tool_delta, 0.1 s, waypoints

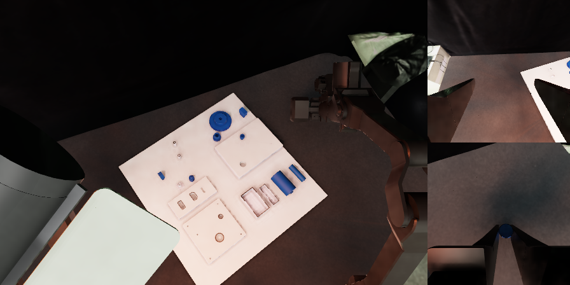R 284 741 436, 0 85 52, 100 0 -1, 13. L -304 499 101, -24 67 70, 95 1 32, 86. Camera 778, 0 91 42, 100 1 0

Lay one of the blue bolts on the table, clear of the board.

R499499501500500500495 L500500500500500500500
